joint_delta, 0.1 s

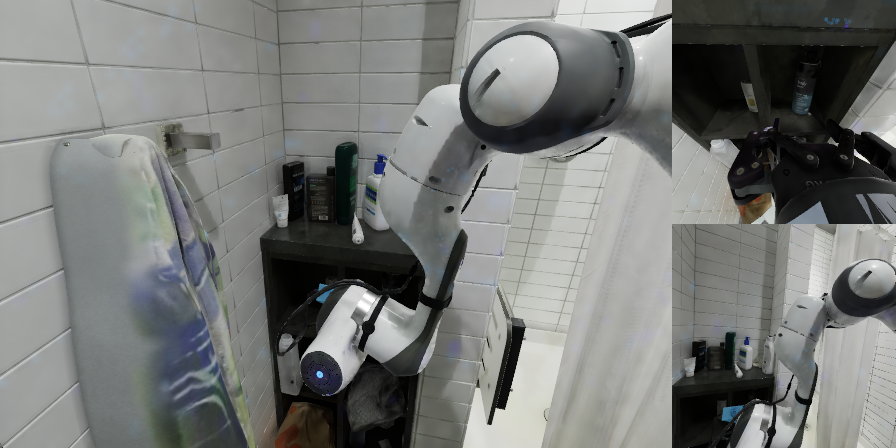R joints 36 49 12 -113 -112 113 -23, 540 336 129, 88 -25 -40, -27 -96 1, 83. Camera -140 386 663, 92 3 -38, 4 -100 0

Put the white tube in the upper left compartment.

R471285507342464614454495
